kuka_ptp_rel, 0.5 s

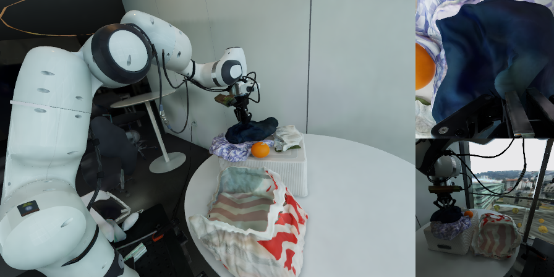R joints 21 30 -2 -86 1 118 29, 669 235 246, 3 1 -100, 19 98 1, 10. Camera 205 -387 557, 36 84 -40, 86 -46 -20

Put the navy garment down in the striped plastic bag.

PTP_REL {A1 0.15, A2 -0.44, A3 -0.18, A4 0.86, A5 0.01, A6 -1.30, A7 0.04}
GRIP(0.0)
